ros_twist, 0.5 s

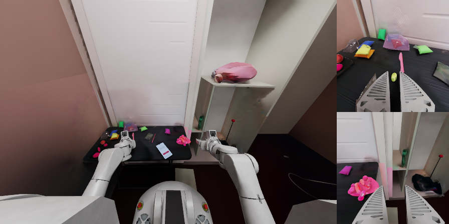R 411 -217 78, 82 0 -58, 0 -100 0, 59. L 441 355 19, 73 29 -62, 37 -93 0, 29. Base. Camera -123 28 633, 87 1 -50, 1 -100 0

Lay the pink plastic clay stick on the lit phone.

right_twist: {linear: {x: 0.000, y: 0.000, z: 0.000}, angular: {x: 0.00, y: 0.00, z: 0.00}}
right_gripper: {position: 0.060}
left_twist: {linear: {x: -0.015, y: -0.071, z: 0.101}, angular: {x: 0.02, y: 0.00, z: -0.19}}
left_gripper: {position: 0.021}
cmd_vel: {linear: {x: 0.000, y: 0.000}, angular: {z: 0.000}}
